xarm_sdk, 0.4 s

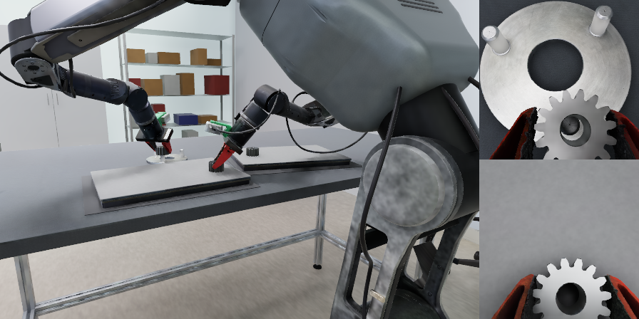R 251 95 44, 25 59 -77, 92 -39 0, 42. L 487 178 47, 46 -44 -77, -70 -72 0, 42. Camera -509 451 254, 85 -48 -23, -49 -87 0
right.set_servo_cartesian([250.8, 94.7, 44.3, -179.7, -40.1, 66.6])
right.set_gripper_position(381)
left.set_servo_cartesian([486.6, 178.4, 46.7, -180.0, -39.5, -44.1])
left.set_gripper_position(379)

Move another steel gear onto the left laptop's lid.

right.set_servo_cartesian([250.6, 94.5, 44.4, -179.7, -40.0, 66.6])
right.set_gripper_position(252)
left.set_servo_cartesian([487.4, 178.6, 36.8, -179.8, -39.6, -44.2])
left.set_gripper_position(252)
